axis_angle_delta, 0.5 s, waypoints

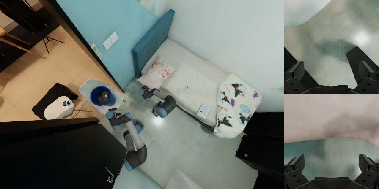R 369 -245 547, 8 -49 -87, -99 -15 -1, 85. L 321 337 761, 0 2 -100, -47 -88 -1, 85. Camera 113 84 1964, 17 -15 -97, -65 -76 1

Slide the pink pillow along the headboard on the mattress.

right position: 0.2 -3.6 -6.3; rotation: -0.03 0.24 0.97 2.1
